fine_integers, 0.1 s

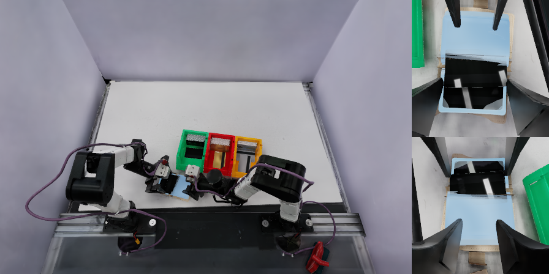R 148 93 30, 24 90 -37, 96 -26 0, 44. L 167 176 30, -17 -80 -58, -98 20 0, 85. Camera -169 17 957, 52 -1 -86, 0 -100 1
14761,9311,3048,-17121,-13064,-11593,4377,16696,17550,2974,14528,-17774,7430,8457

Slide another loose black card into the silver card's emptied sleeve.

14653,9142,2659,-17353,-13198,-11414,4402,16712,17281,2866,14369,-17801,7418,8040
